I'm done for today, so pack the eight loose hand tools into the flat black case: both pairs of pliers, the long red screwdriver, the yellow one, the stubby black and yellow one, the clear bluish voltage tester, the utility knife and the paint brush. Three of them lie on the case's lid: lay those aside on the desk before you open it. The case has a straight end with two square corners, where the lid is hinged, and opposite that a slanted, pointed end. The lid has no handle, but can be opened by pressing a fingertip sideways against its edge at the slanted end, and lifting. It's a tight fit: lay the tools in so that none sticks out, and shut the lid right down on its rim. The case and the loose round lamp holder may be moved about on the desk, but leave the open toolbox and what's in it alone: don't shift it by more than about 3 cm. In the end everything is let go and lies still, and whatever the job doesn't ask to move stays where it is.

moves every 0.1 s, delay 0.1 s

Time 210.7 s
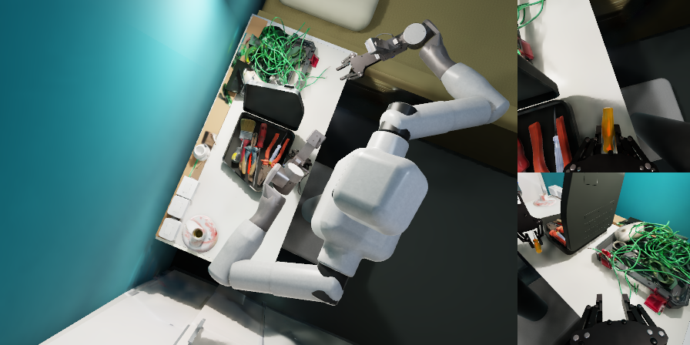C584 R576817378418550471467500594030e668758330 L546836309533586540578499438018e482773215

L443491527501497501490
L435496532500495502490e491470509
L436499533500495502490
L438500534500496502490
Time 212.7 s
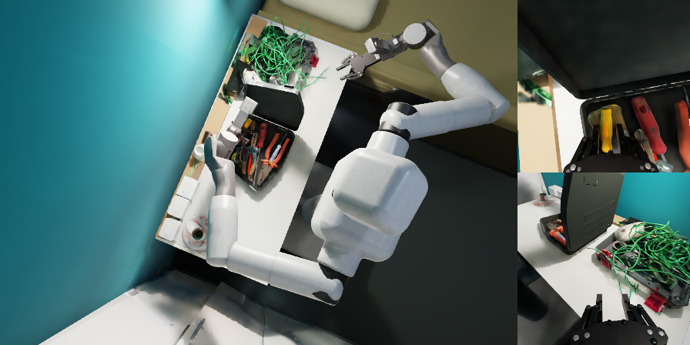C584 R576817378418550471467500594030e668758330 L494842337527586544585500447026e481762230

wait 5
L499489499
L499477499
L496464495503498498500
L493458491506497496500
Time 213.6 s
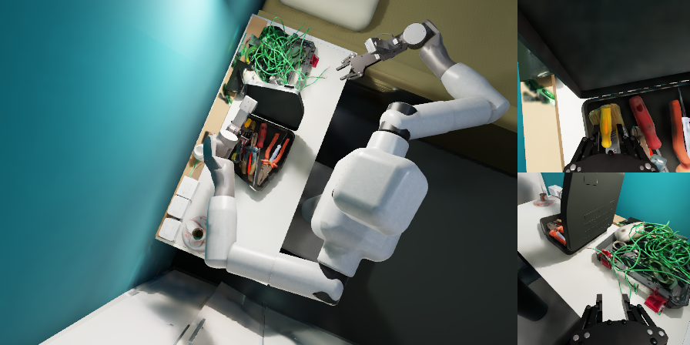C584 R576817378418550471467500594030e668758330 L494836337527585545585500448026e480760227

L487463484511494494500
L485468481516493492500
L486477477516492492505
L488480478514492492505e506519450
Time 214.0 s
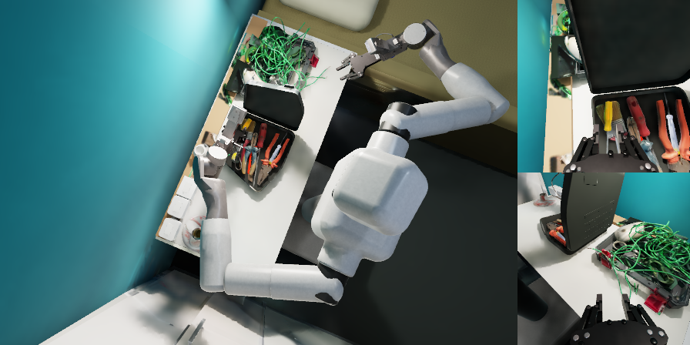C584 R576817378418550471467500594030e668758330 L488822331530574561589501455026e478760211

L493485484511495494500e507515465
L494489489508496496500
L498495495504498498500
L500498498
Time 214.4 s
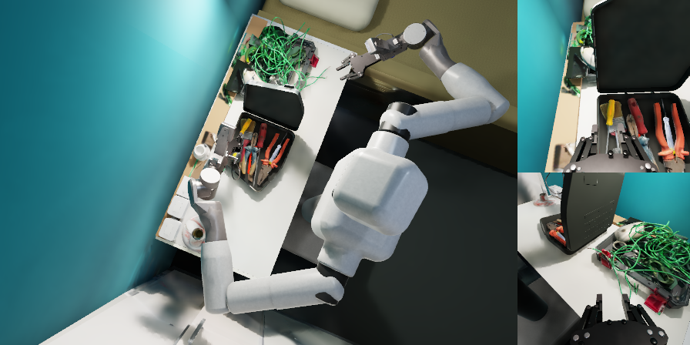C584 R576817378418550471467500594030e668758330 L485817326530562572592500462030e479765198

hold
hold
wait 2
L503494510505500498500
L505487520510500496500
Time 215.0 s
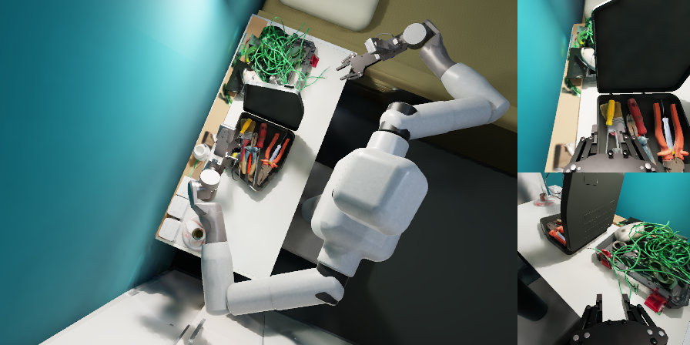C584 R576817378418550471467500594030e668758330 L485816326530560574592500462030e480766197

L509479533517500493500
L511473542522500491500
L513472546523501489500
L512472546523501489500
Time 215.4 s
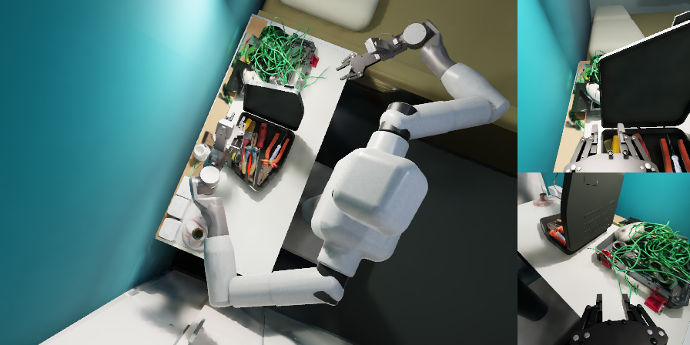C584 R576817378418550471467500594030e668758330 L489805340536536586592501461030e482772203

L511478541518500492500e514528533
L511485537513500494500e514523532
L511490530507500496500
L510496525
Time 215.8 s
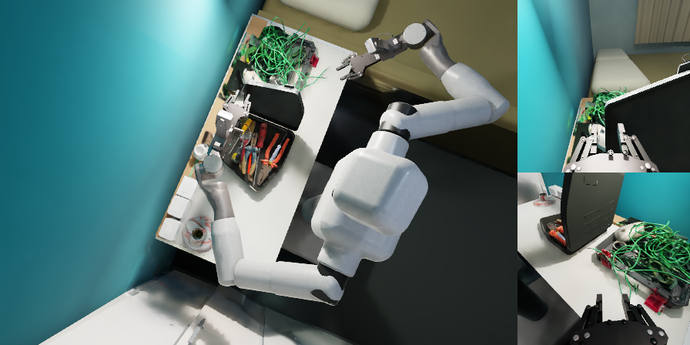C584 R576817378418550471467500594030e668758330 L493797356539511591592500461030e486781215

L507499517
L505499512
L502500506
L501501502
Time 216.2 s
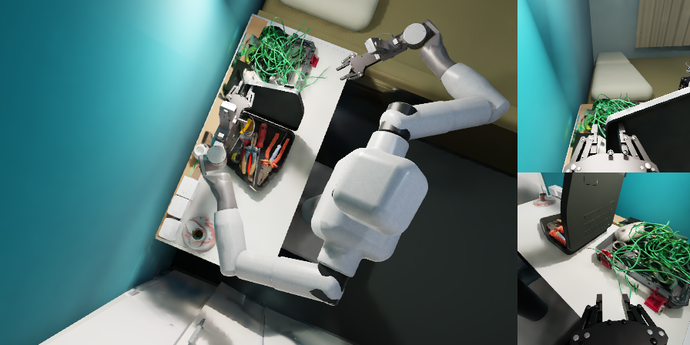C584 R576817378418550471467500594030e668758330 L496796362539510592592500461030e487782221

L500501501499500500475
L500502500499500500475
L500501500500500500484
hold
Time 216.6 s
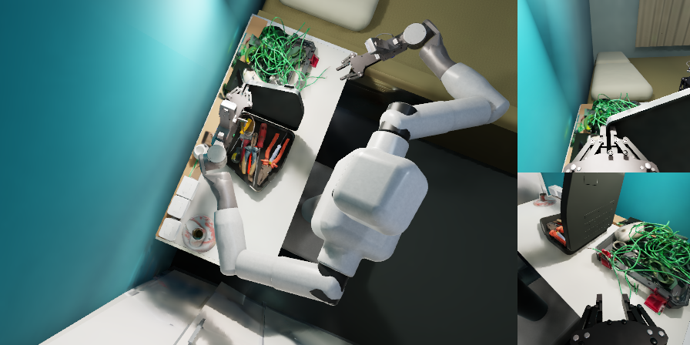C584 R576817378418550471467500594030e668758330 L496796362539510592592500461005e487782221

hold
hold
hold
L501501500500500500506
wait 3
L495499487
L489498473
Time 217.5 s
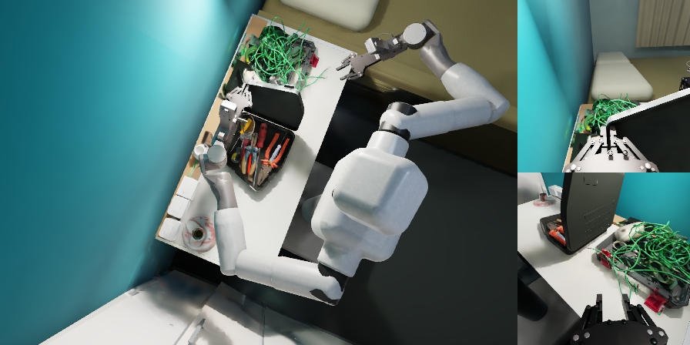C584 R576817378418550471467500594030e668758330 L496796362538510592592500461005e487782220

L487498469
L487502468501500500500
L486504467
L487505469501500499500
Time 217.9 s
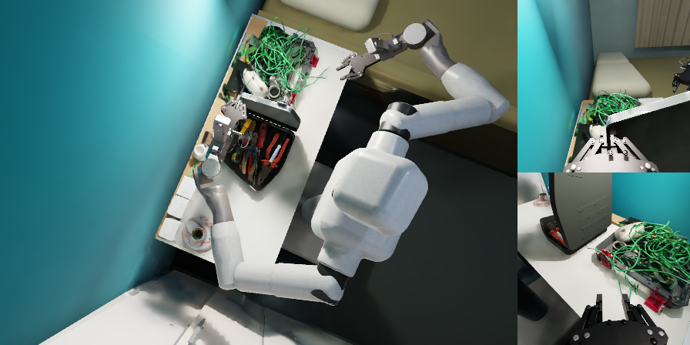C584 R576817378418550471467500594030e668758330 L491796350539509592592501461005e486782210

L488508470e505506475
L487511468501500499500e507507475
L488511471
L488514472
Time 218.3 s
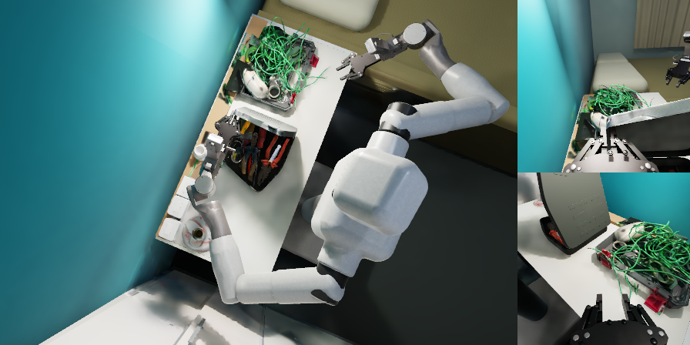C584 R576817378418550471467500594030e668758330 L486799338539507592592500461005e487783200

L488517472501500500500
L490515476
L491517478
L491520477499500500500
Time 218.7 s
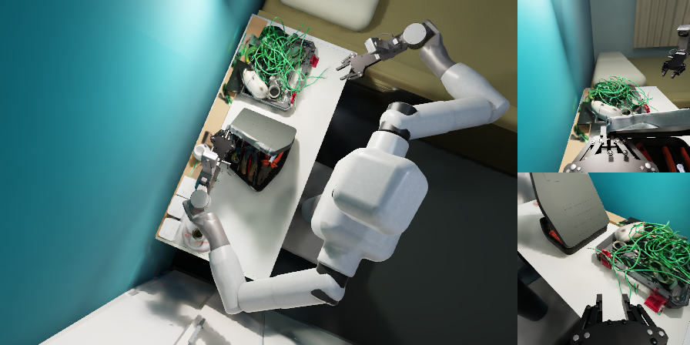C584 R576817378418550471467500594030e668758330 L481805328539506592592500461005e489784194

L491516478495503501540
L493508482492506503540
L490509480489507507540
L488518475486507508535
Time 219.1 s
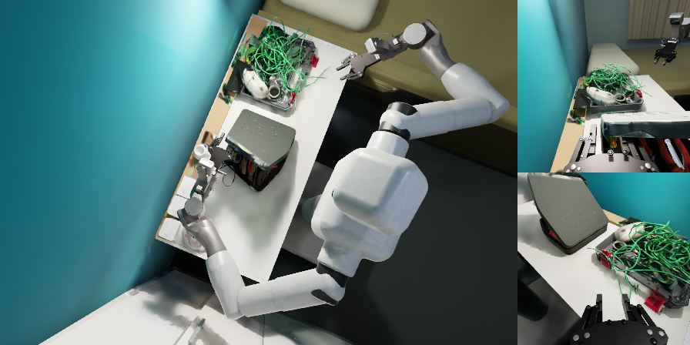C584 R576817378418550471467500594030e668758330 L479812320544515588590499456040e489782191

L491513483491503505523
L493515486491503506511e498495498
L495524482487506508500
L494513488492504505500
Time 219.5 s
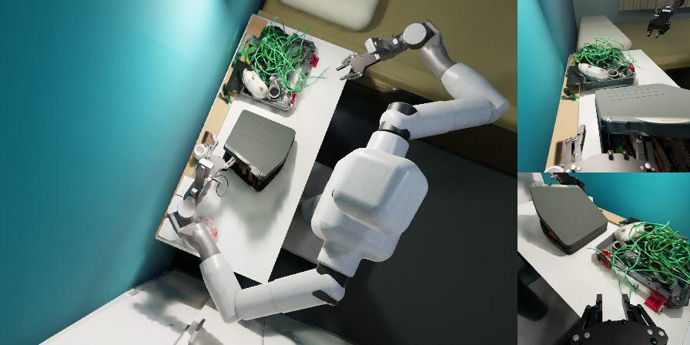C584 R576817378418550471467500594030e668758330 L477820312548534581586499449069e486778190

L494515491492503506500
L496525488488505509500
L498517491491504506500
L499513494492503505500
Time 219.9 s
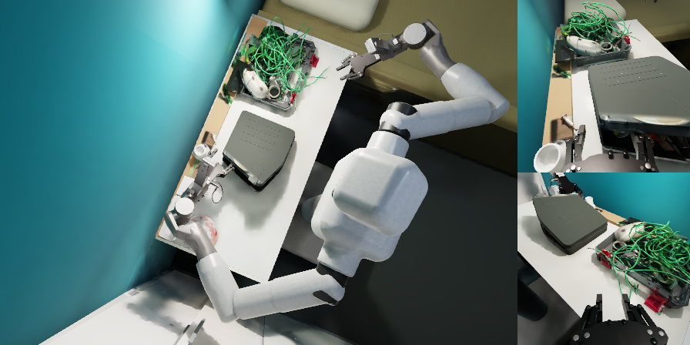C584 R576817378418550471467500594030e668758330 L475829307548550572583500444069e485775191

L498517494490504507500
L499516495491504507500
L498511496495502505500
L497510495496501503500
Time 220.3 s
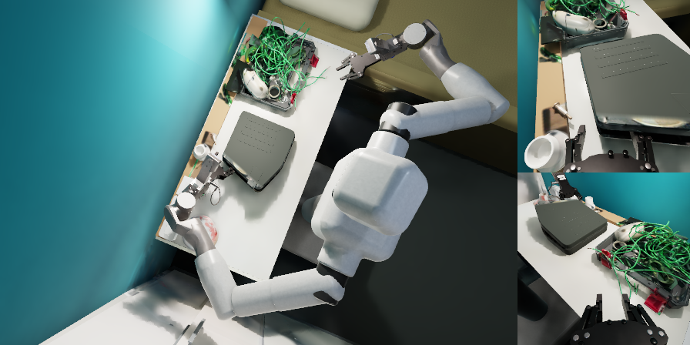C584 R576817378418550471467500594030e668758330 L475836304547562563580500441069e483773193

L498508496497501502500
L497505497
L497504498
L496503498
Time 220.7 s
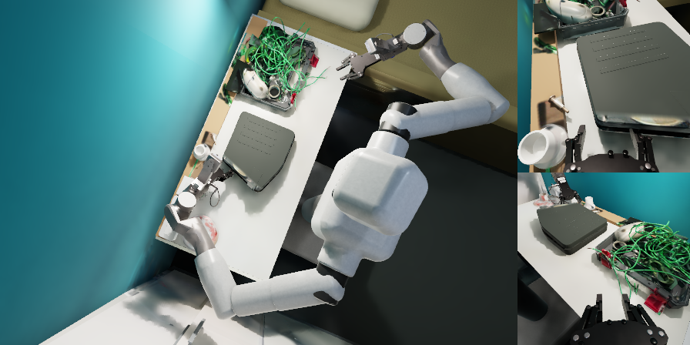C584 R576817378418550471467500594030e668758330 L474839303546565560580500440069e483773194

L497504497e498495501
L497504496e497494500
L496503496
L496501498
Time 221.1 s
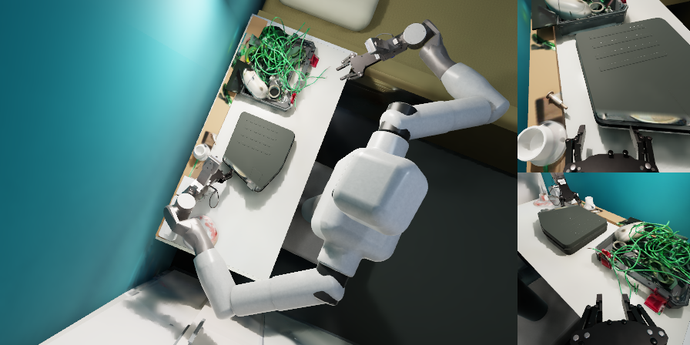C584 R576817378418550471467500594030e668758330 L473841301546565560580499440069e483772194

L498499500
L499498500
L499498500
L499498501
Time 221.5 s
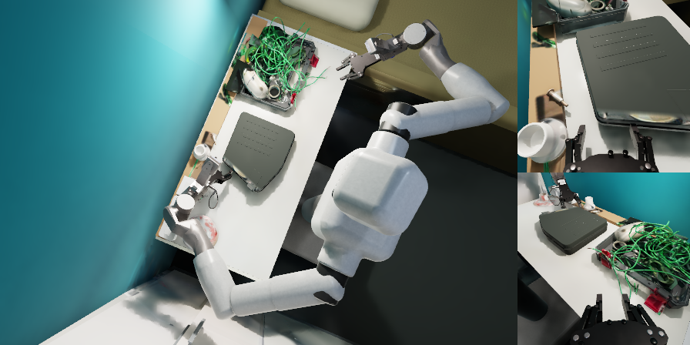C584 R576817378418550471467500594030e668758330 L472842301546566560580500440069e483772194

L499498501
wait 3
L496496492499500501500
L493493484
L495488479497500503500
L500484479495499504500
L503484485496500504500
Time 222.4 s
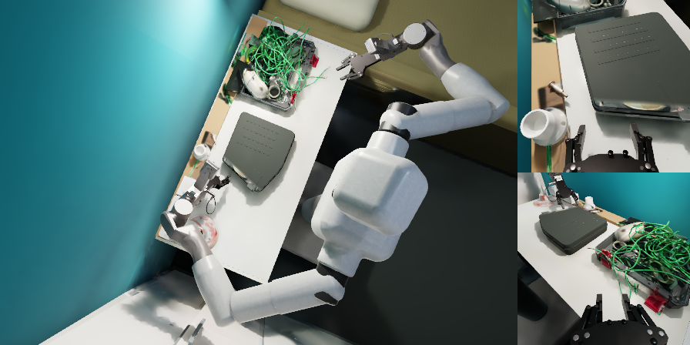C584 R576817378418550471467500594030e668758330 L471838295544569558580500440069e483769189

L503488489497500503500
L502494494
L501498498
hold
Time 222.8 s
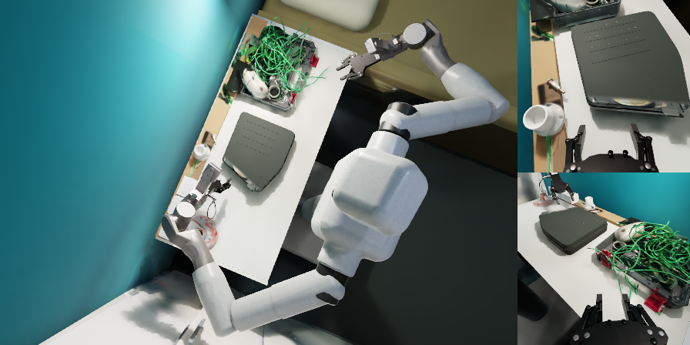C584 R576817378418550471467500594030e668758330 L471834291541572556580500440069e483765184

hold
hold
hold
hold
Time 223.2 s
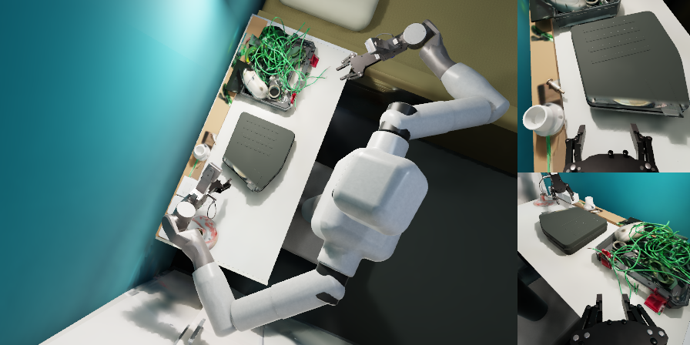C584 R576817378418550471467500594030e668758330 L472834291541572556580500440069e483765184

hold
hold
hold
hold
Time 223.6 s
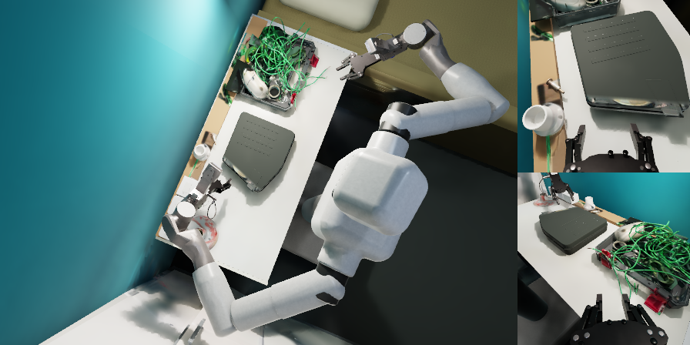C584 R576817378418550471467500594030e668758330 L472834291541572556580500440069e483765184

hold
hold
hold
hold
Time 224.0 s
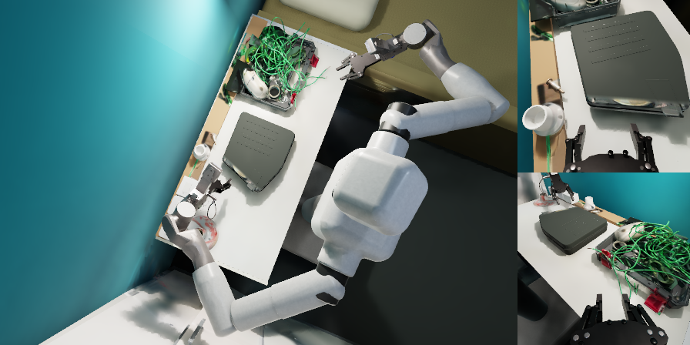C584 R576817378418550471467500594030e668758330 L472834291541572556580500440069e483765184

done
